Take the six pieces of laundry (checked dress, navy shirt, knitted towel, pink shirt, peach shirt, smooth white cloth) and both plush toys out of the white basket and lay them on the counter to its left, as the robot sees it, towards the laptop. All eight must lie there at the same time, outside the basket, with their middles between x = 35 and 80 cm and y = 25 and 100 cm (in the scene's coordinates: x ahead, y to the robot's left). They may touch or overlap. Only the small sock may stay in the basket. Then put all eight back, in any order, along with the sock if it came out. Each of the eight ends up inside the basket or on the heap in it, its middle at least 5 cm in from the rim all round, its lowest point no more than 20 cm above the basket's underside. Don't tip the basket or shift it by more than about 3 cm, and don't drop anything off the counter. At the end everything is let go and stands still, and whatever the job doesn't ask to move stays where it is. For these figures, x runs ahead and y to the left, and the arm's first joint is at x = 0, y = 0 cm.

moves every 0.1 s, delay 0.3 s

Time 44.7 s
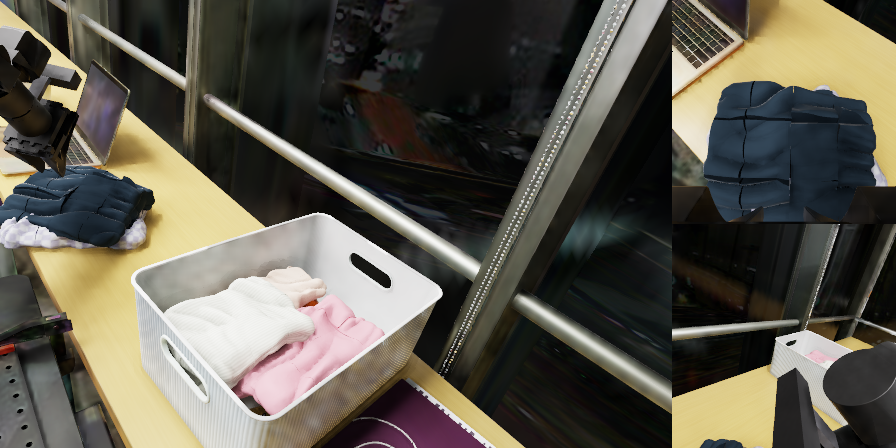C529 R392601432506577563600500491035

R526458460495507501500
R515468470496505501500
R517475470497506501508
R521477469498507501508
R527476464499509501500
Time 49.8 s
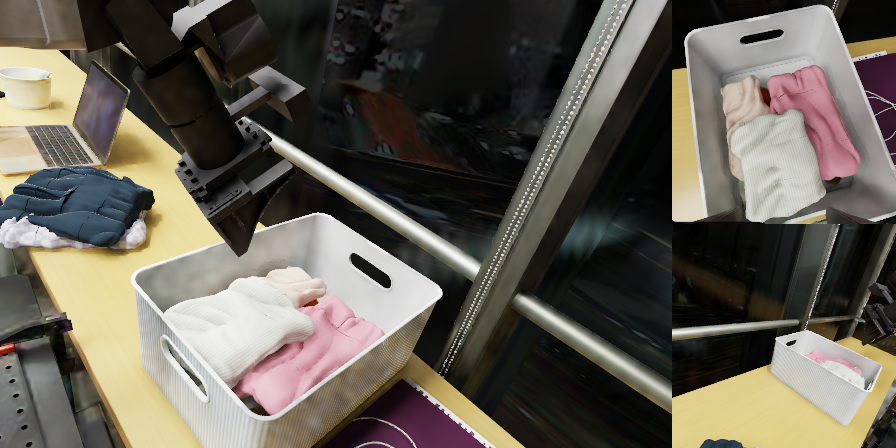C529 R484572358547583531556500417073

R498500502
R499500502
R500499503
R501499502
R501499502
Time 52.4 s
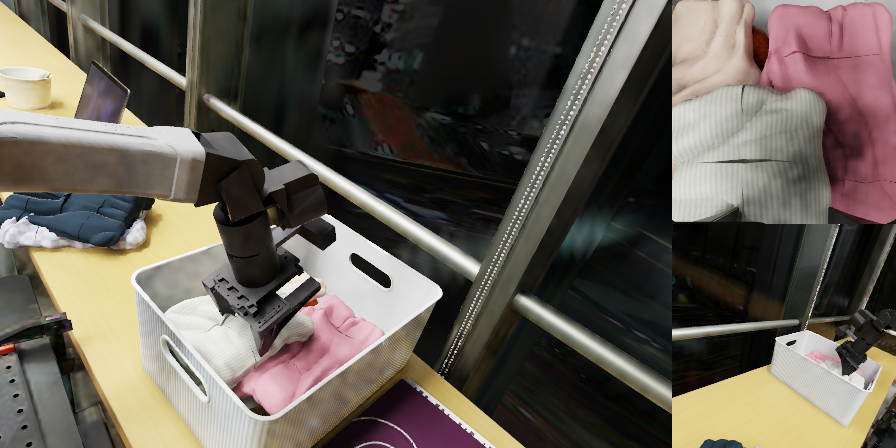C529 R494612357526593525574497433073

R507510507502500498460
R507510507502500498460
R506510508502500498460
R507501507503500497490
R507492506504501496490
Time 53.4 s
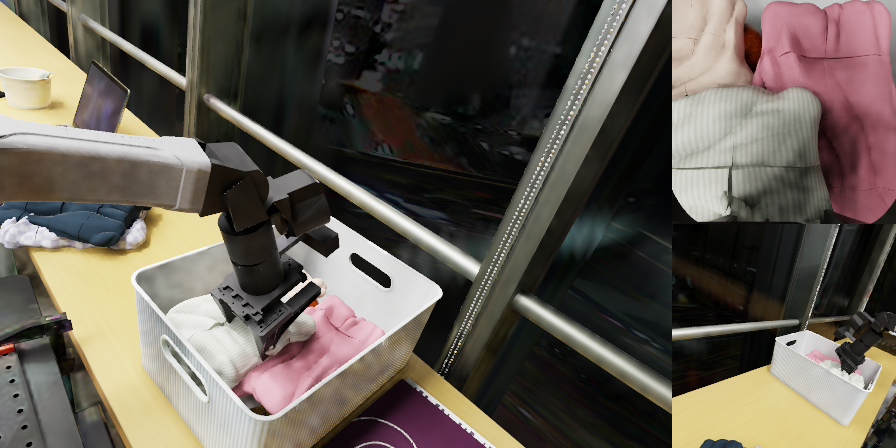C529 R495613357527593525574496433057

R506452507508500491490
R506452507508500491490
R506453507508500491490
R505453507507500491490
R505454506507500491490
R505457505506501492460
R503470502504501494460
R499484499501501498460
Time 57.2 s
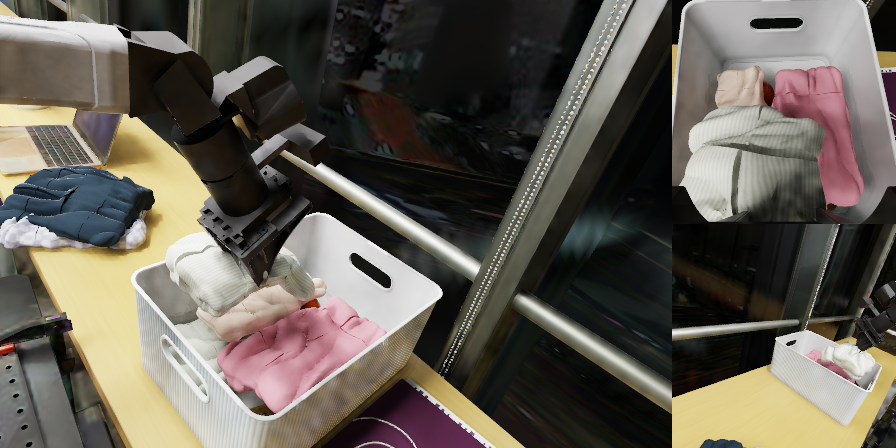C529 R489578361545580540570496429048

R493497526505499496490
R492498526504499496490
R489495530504498495490
R483492535505496495490
R488491530505496495490
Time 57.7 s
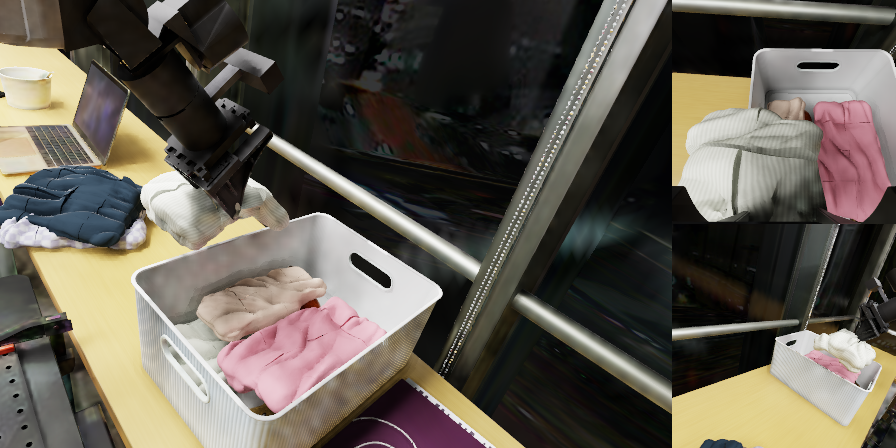C529 R477572375545575549575499433048

R486491532505496495490
R485493532505496496490
R482494535505496496490
R489495528504497496490
R485496531504496496490
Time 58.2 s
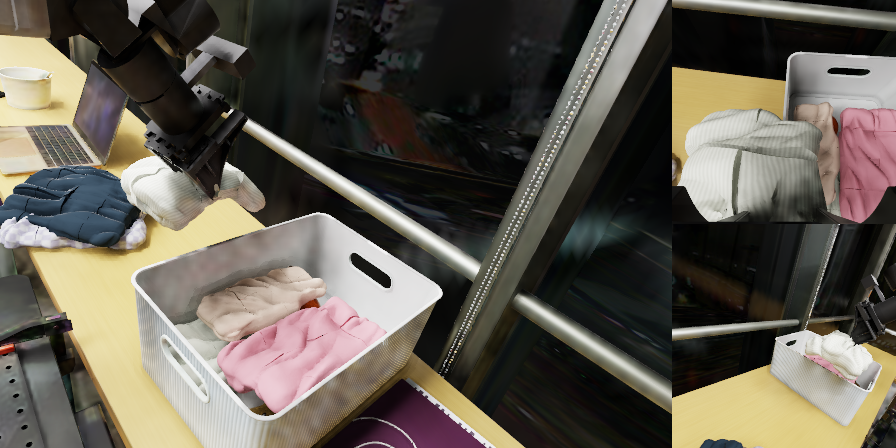C529 R468571384542573553579499439048

R484496533505496497490
R481497538505495497490
R489497531505497497490
R490502535505497497490
R491507539505497497490
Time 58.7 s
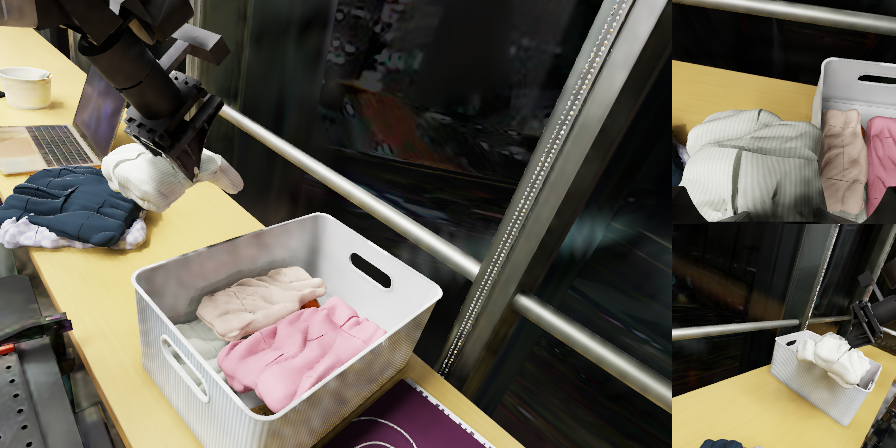C529 R457571393538573557583500445048

R490511545504496497490
R497512539504497497490
R500524542503497498490
R503535541501498499490
R504542545501498499490
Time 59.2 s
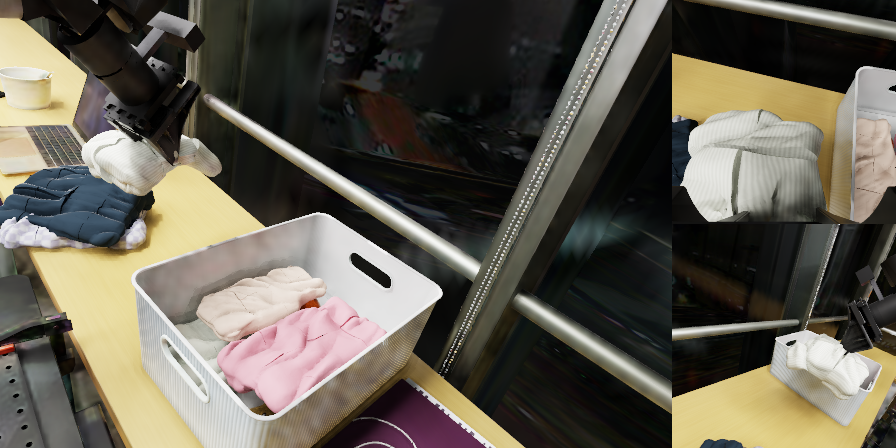C529 R448570403534571561587501451048

R507535537
R509537534
R511537535503500498490
R515543539503500498490
R514541533
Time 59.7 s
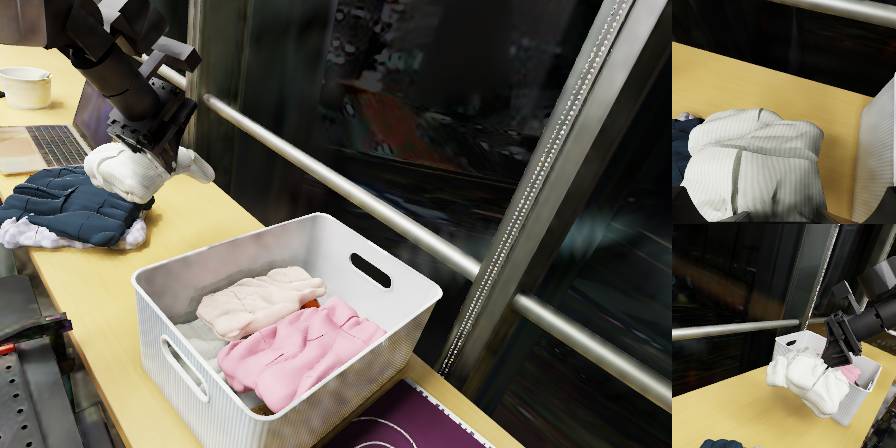C529 R445581411530574560589501454048

R514546531
R513544530501500498490
R516546535503500498490
R514539531503500498490
R513544528501500498490
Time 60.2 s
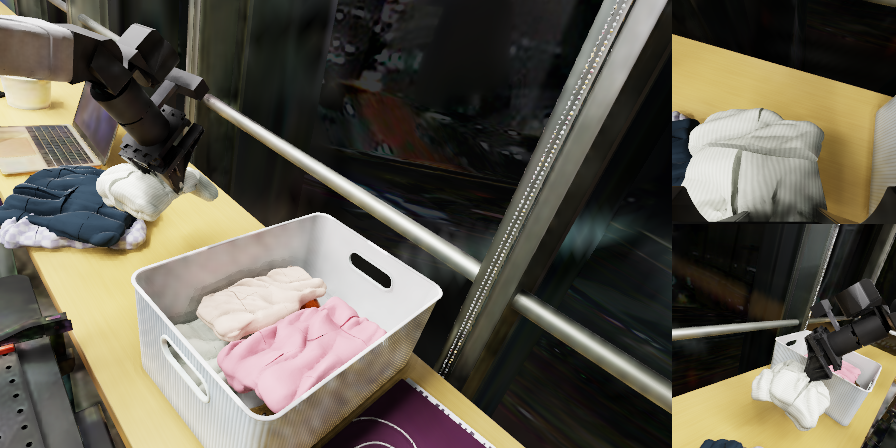C529 R447592417529575560589501455048

R512546526501501499490
R514550529501501498490
R512557522499501499490
R511558515498501500490
R509553510498501501490
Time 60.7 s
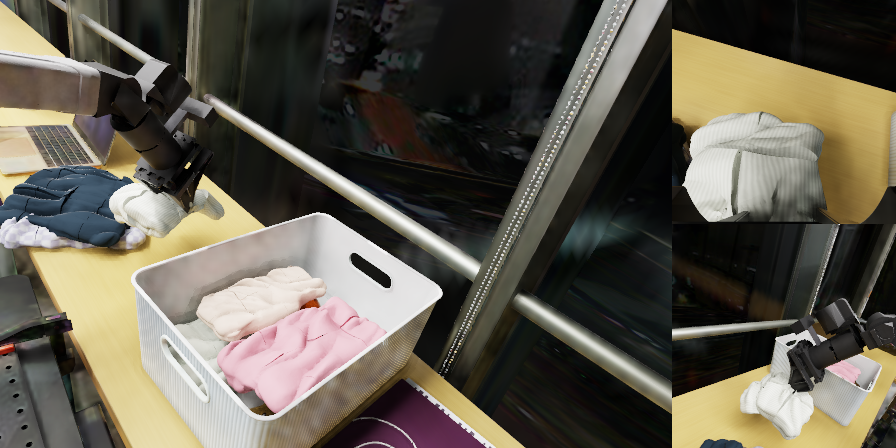C529 R450605423529576559589501455048

R510542510499501500490
R510536510
R509532511501501499490
R508532509
R508535508500501500490
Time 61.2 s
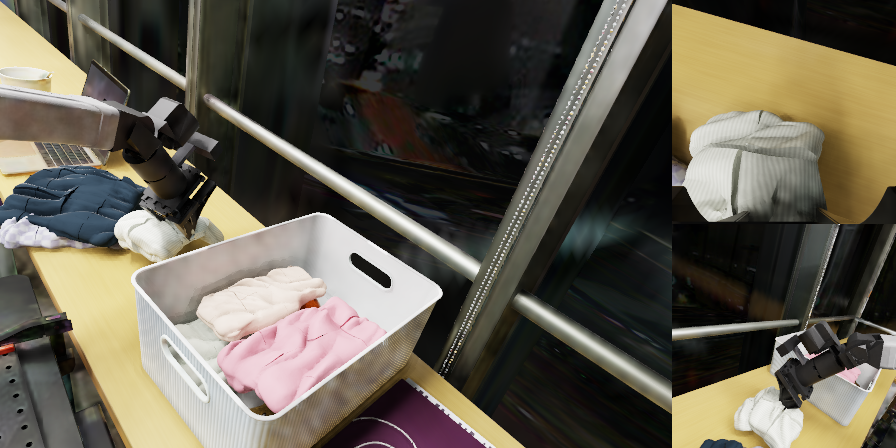C529 R450619424527580554589501454048

R508537506
R508538505498501500490
R508537504
R508536504
R507533503499501500490
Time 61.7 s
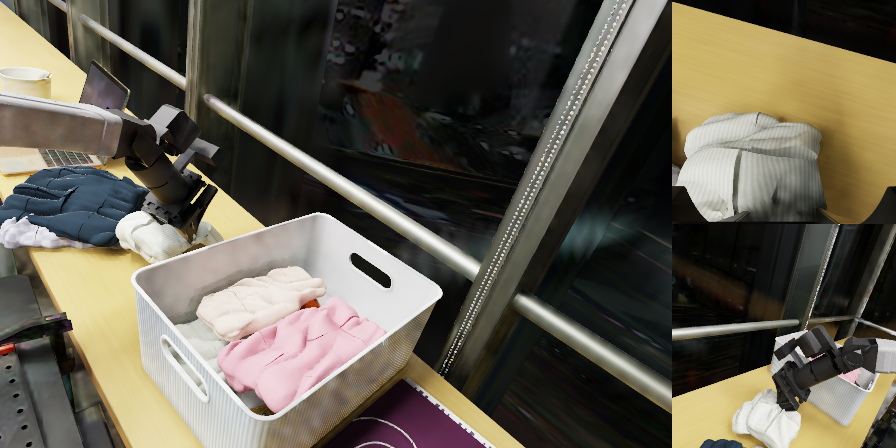C529 R450621425527579554589501454048

R507530504
R507530503
R507530503
R507530503
R507530503
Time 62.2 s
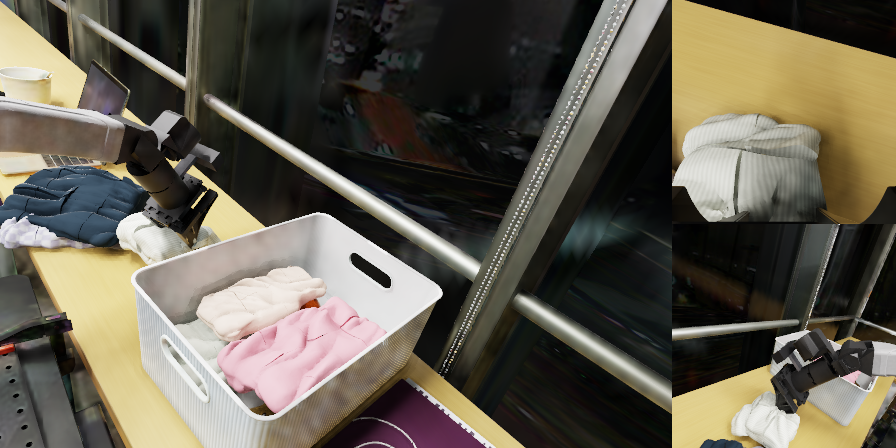C529 R451623425527580554589500454048

R506528502
R504520500
R503509501
R502504500
R501504499
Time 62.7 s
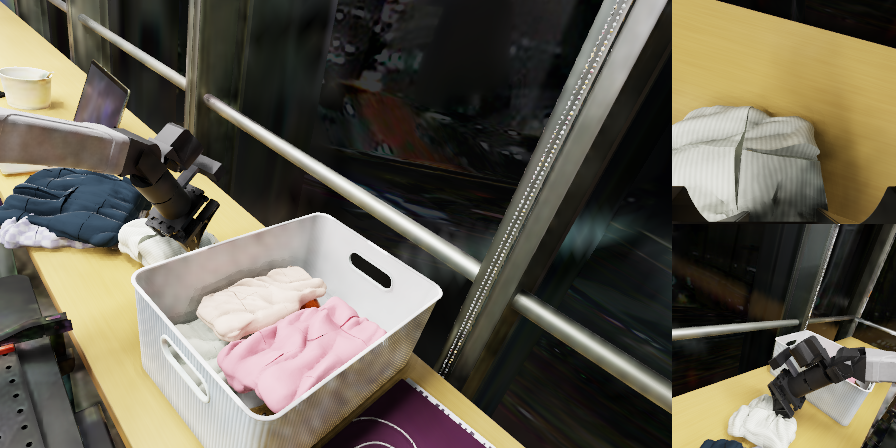C529 R452630425528580553589500454048

R500504498
R500504498
R500504498
R500504498
R500504498
R500503498
R500503498
R500503498
R500503498499500501524
R500503498499500501524
R500502498499500501523
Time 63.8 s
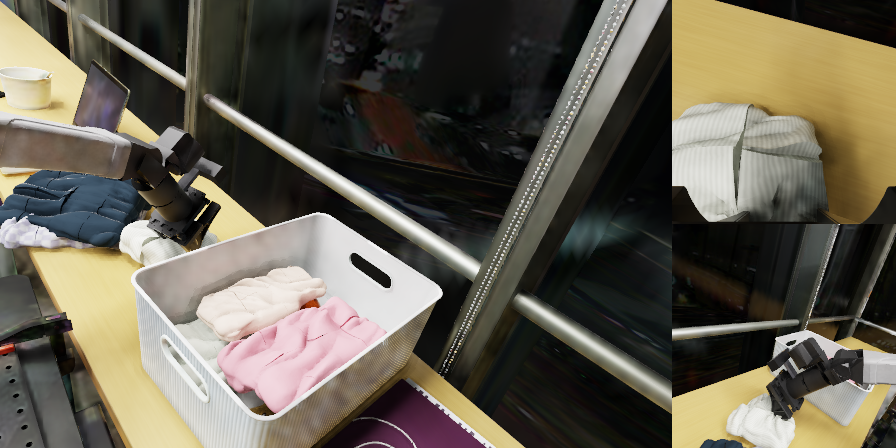C529 R452630426528580554589500454048

R499498500
R498492502
R497490503
R497490503
R494481497
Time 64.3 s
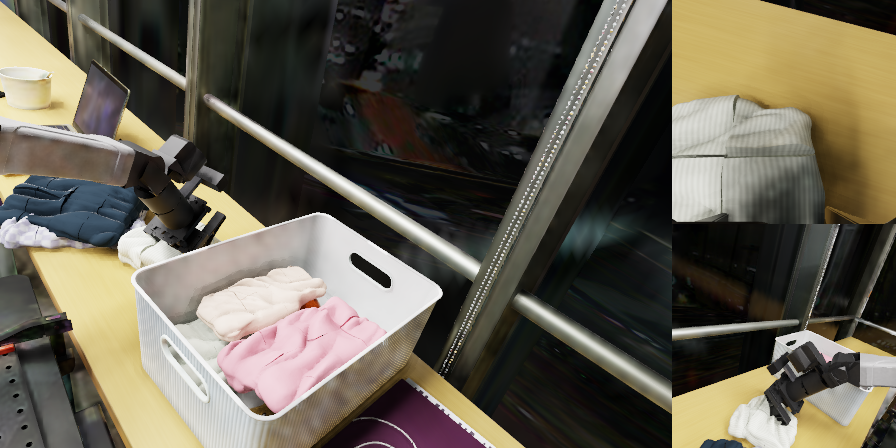C529 R453633425528581552588500453072

R491473490
R486461481
R485446479
R490430483506500497500
R494423486507500496500
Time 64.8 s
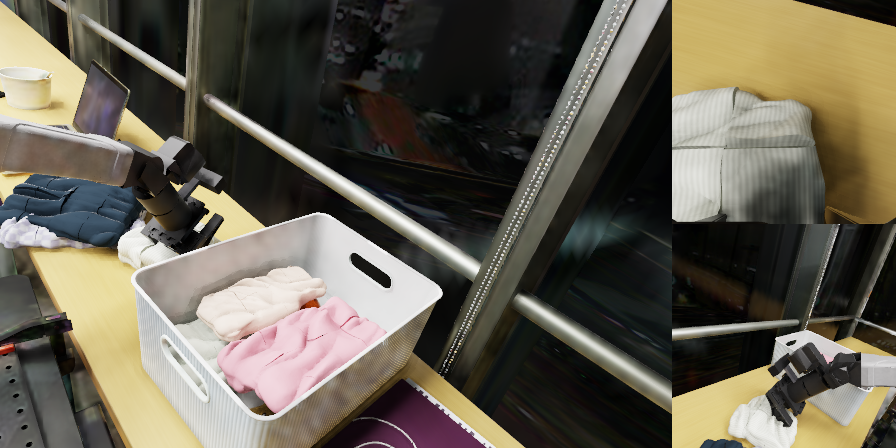C529 R451634420526584548588500453072

R501419486507501496500
R504421481505503497500
R508426472502504499500
R511427466500506500500
R518429458499508500500
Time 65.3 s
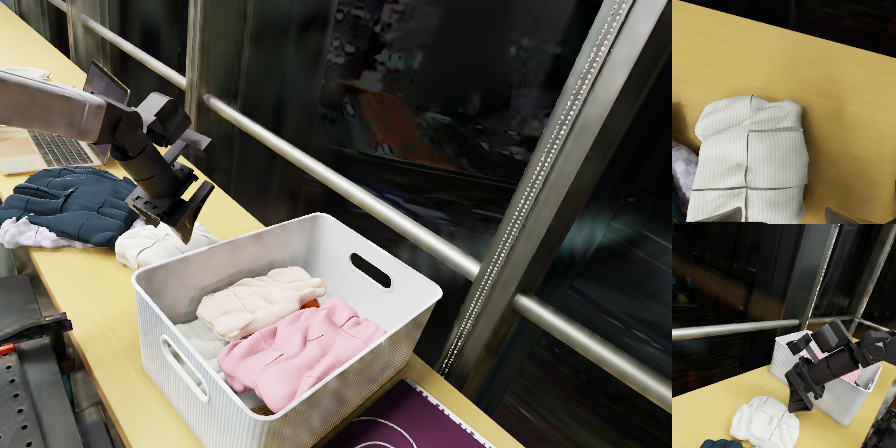C529 R449609416529579554588500453072

R520431450499510501500
R520445445498510501500
R518459445498511502500
R516470448497510502500
R506480462497507502500
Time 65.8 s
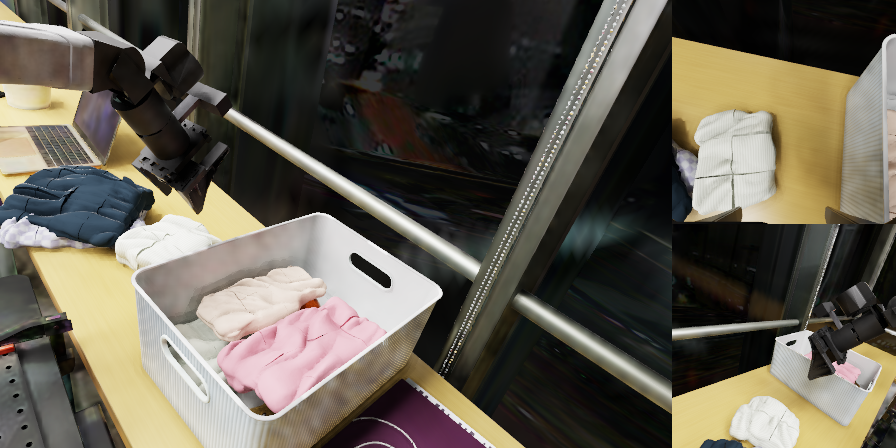C529 R458588404534578552583500444072

R505486463496507503500
R506486460496507503500
R511483453497509503500
R509481460498508501500
R510479459499508501500
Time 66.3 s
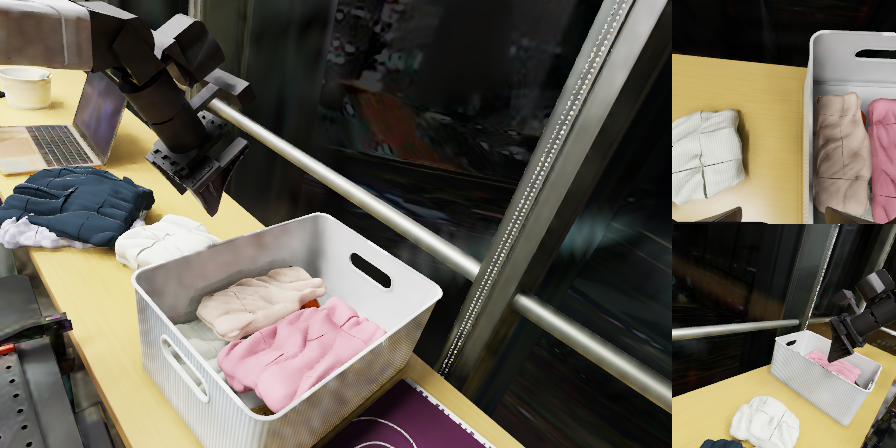C529 R466583391538581546577501436072

R508481459498508501500
R509483455497509503500
R505486463497507502500
R506484463498507502500
R505480468499506501500
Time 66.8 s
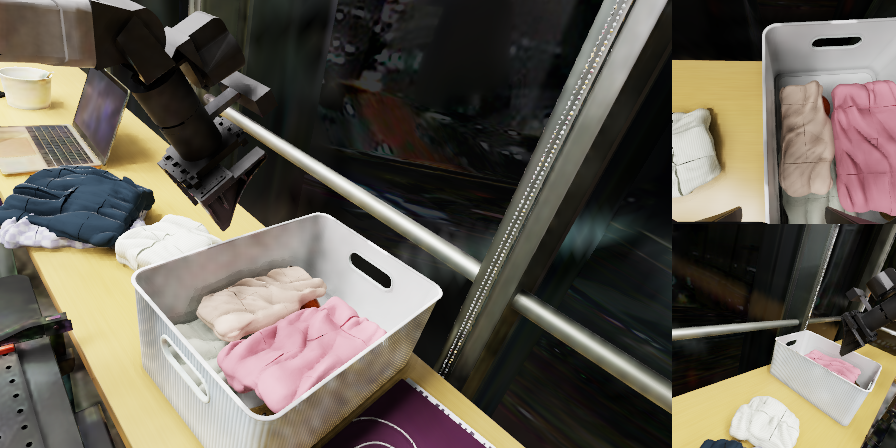C529 R474580378542582540569501428072

R505477470500506500500
R506475472500505499500
R504478476500504499500
R501480480500503500500
R498483483
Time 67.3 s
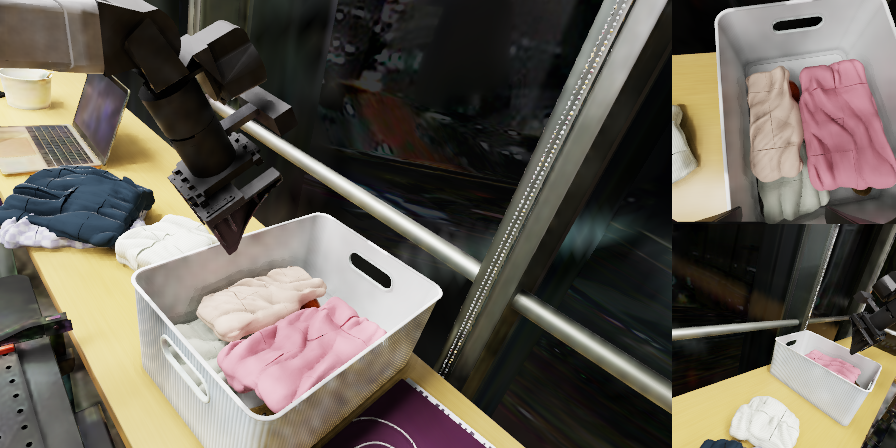C529 R480579367542584534562500422072

R498485485500502500500
R498488485
R498488486500502500500
R499487486
R498486487
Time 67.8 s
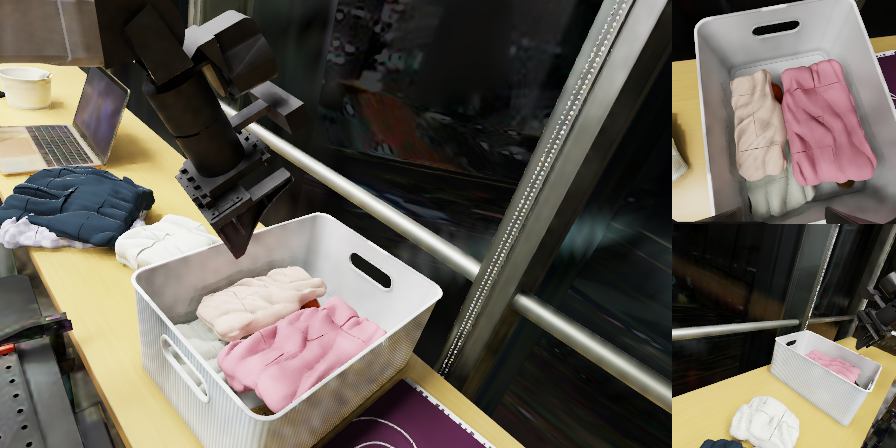C529 R482577362544584532559500419072

R497486490
R496486492
R495486494
R494487495
R494487495
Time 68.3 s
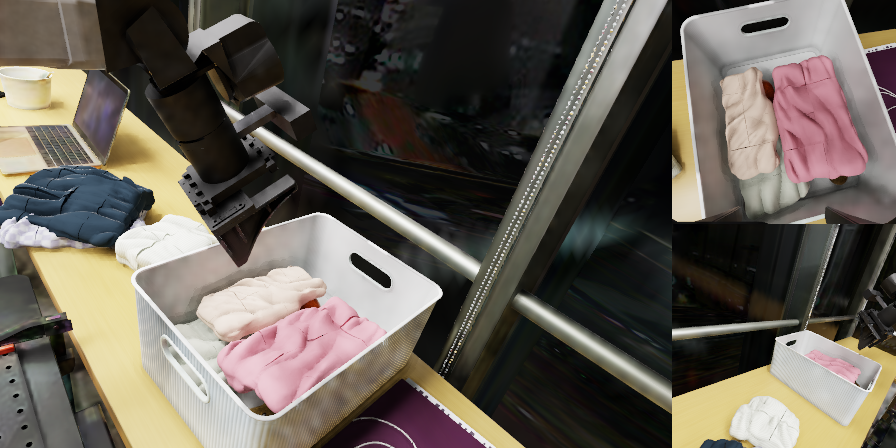C529 R484577360544584531557500418072

R494487495
R495487495
R496488496
R498490497
R499495498
hold
R500504500
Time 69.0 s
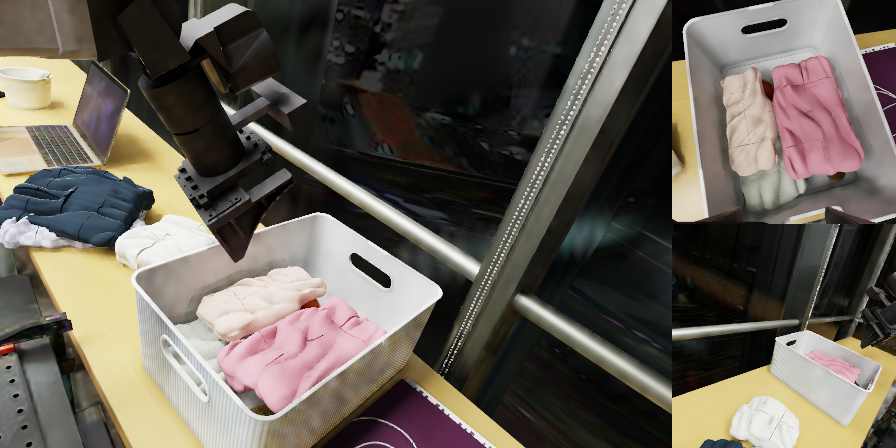C529 R483573358545584531557500418072

R500504501
R500504501
R500504501
R500504501
R500504501
R500504501
R500504501
R500503501
R508516503499499501500
R515529505498497501500
R517531505498496501500
R523543508499495501500
R528550510499494501500
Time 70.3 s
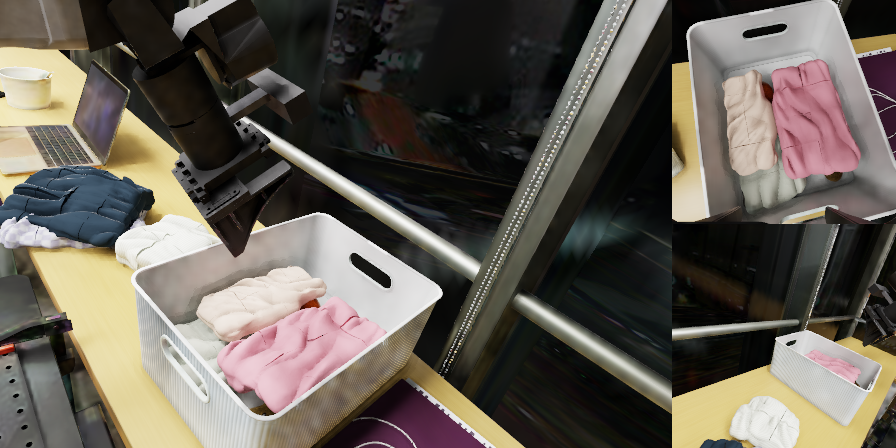C529 R483573358545584531558499418072

R531554513499494500500
R534555514499493499500
R534554515500493499500
R534549515501492498500
R535545515502493496500
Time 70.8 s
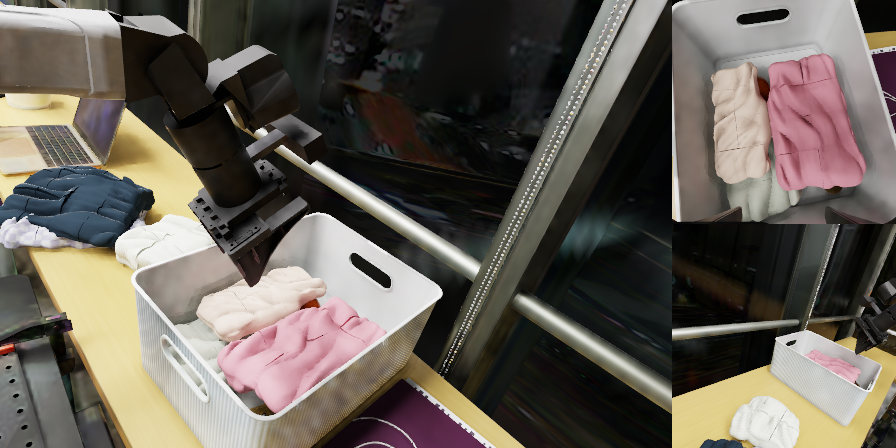C529 R489587359541586531562499422072

R535541516502493495500
R533538516503494494500
R529539516503495495500
R524543514502496496500
R521543513502498497500
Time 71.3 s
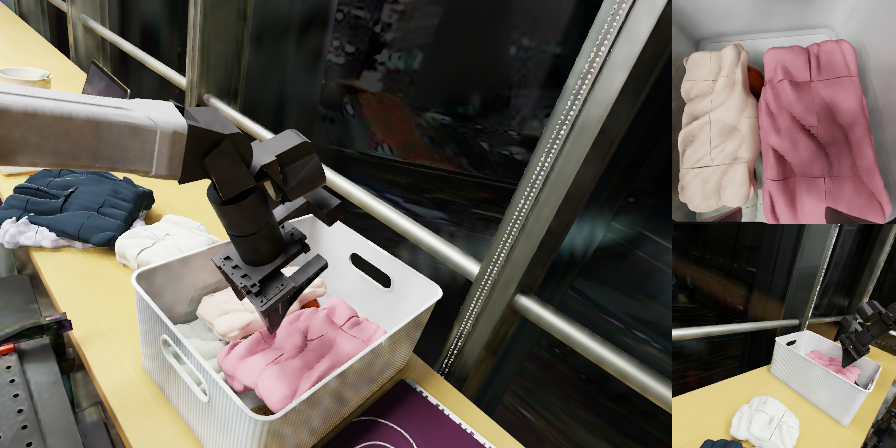C529 R497605361536588532568498427072

R520542513501499497500
R518537512502499497500
R517532511502499497500
R514523510502499497460
R512518509502500497460
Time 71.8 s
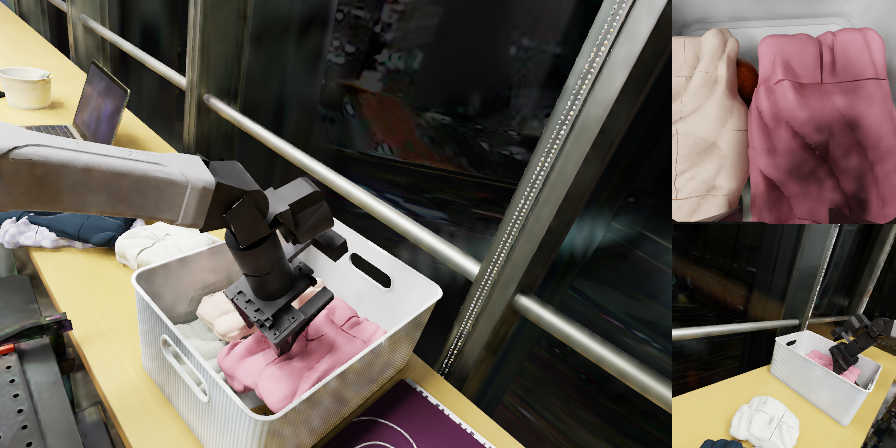C529 R501619363534589532570498429072

R511513507502500496460
R513512505501501496460
R513512504500501496460
R513512504500501495460
R512512504500501496461
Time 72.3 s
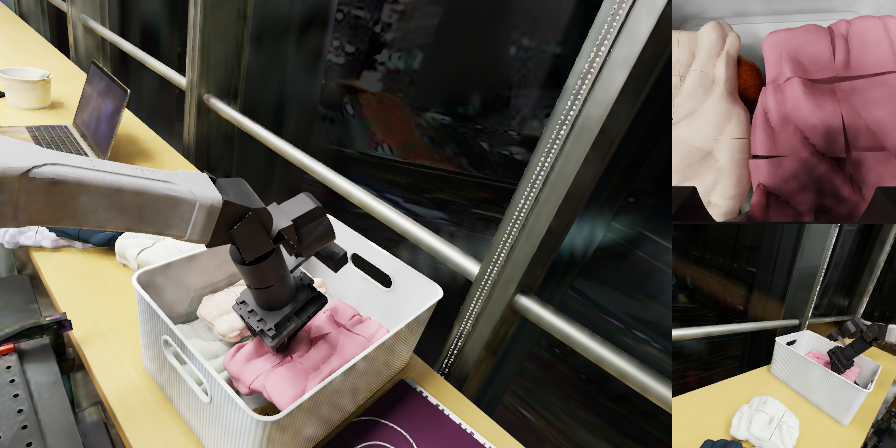C529 R501622364532588534571501430040

R510511503500501496461
R510511503500501496490
R506502500500501497490
R501493497
R494479493
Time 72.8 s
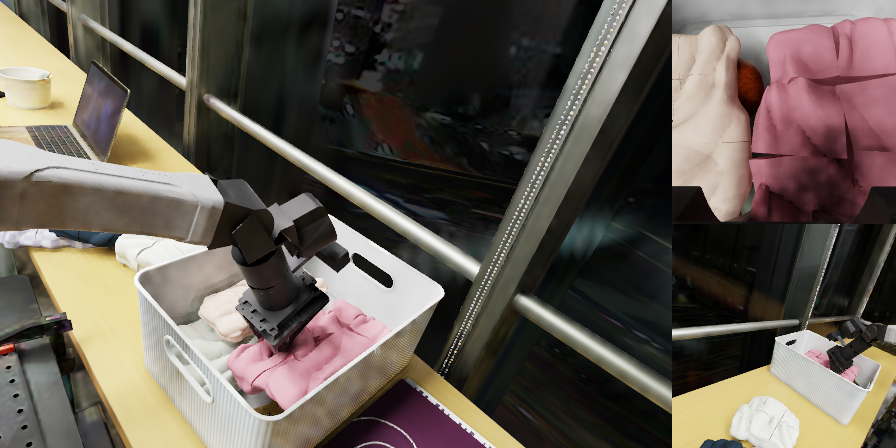C529 R503622365534587535571500430039

R490466489
R488459488
R486452486
R486453486
R486454487
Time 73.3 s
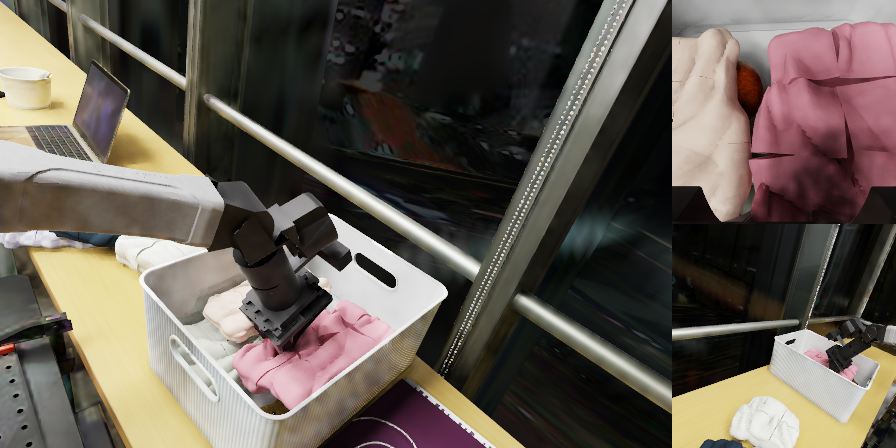C529 R504622366536587535571499430039

R485457488
R484460488499500502463
R484460489499500502464
R483460489500500502464
R484462490
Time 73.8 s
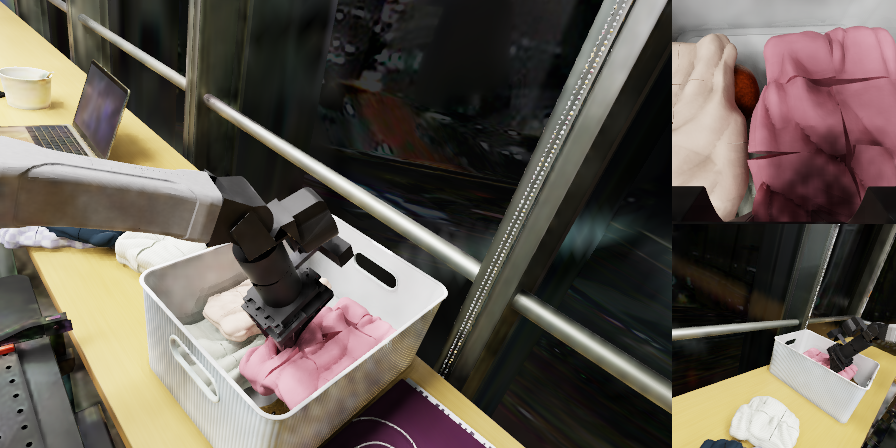C529 R505620365538586534571497429036

R486467492
R490475495
R490487497500499503490
R491498499499499504490
R494503499499500503490
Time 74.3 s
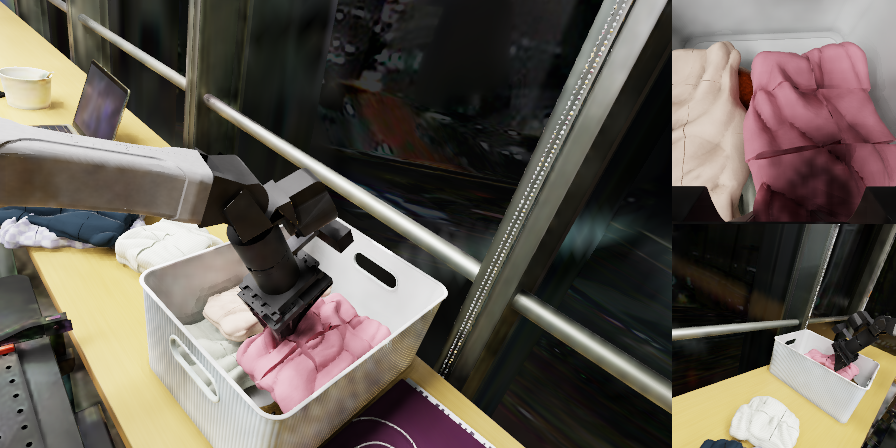C529 R503611363539586534570496429035

R498501502
R502499504
R503499504
R503499504
R503501504
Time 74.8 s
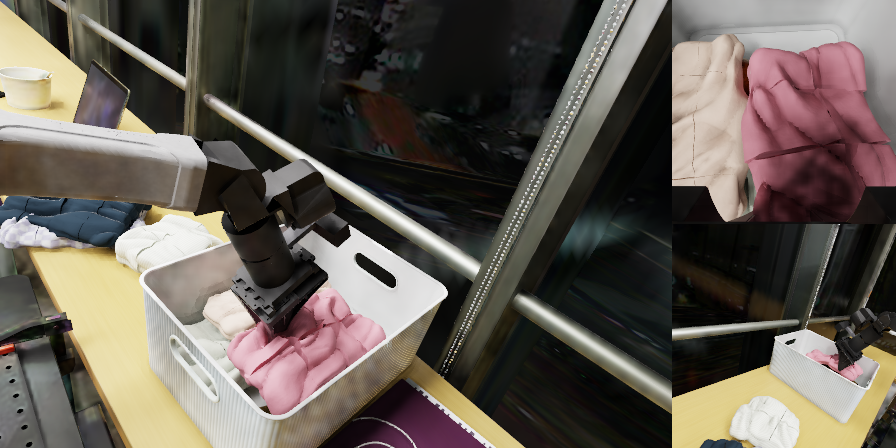C529 R500610361536588532570497429035

R501503503
R501503503
R501505502
R501504502
R500489503503500497490
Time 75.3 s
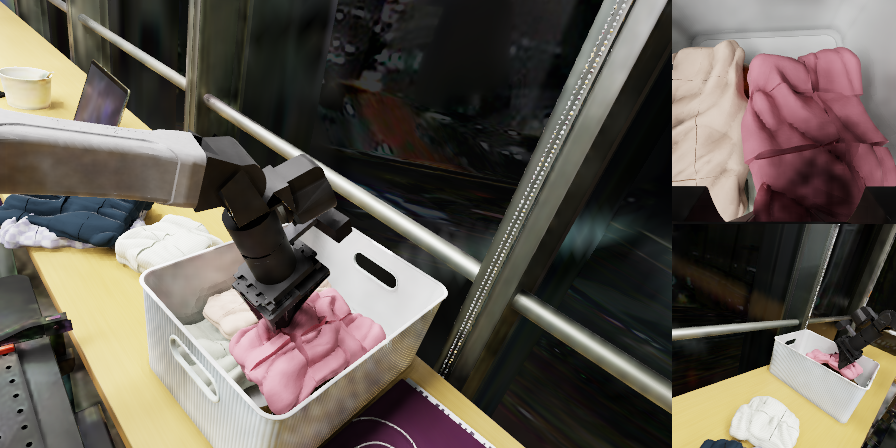C529 R501609361537587533570497429035

R499474504505501495490
R497452506509502491490
R497428507513503486490
R500407509517503482490
R505420510515503483490
R505424511515503483490
